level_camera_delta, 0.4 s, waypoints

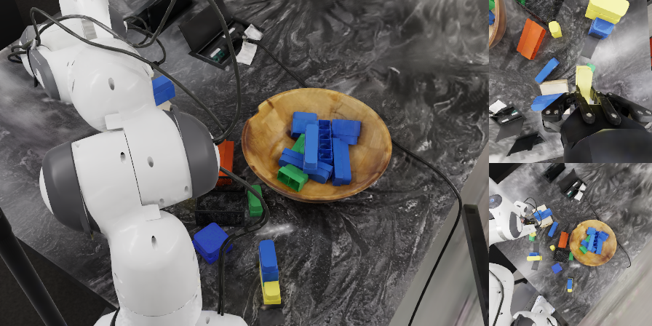R -291 898 895, 2 100 2, -86 3 -50, 27. Camera 1070, 0 77 64, 100 0 0

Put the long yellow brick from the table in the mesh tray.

R626496433497439502473
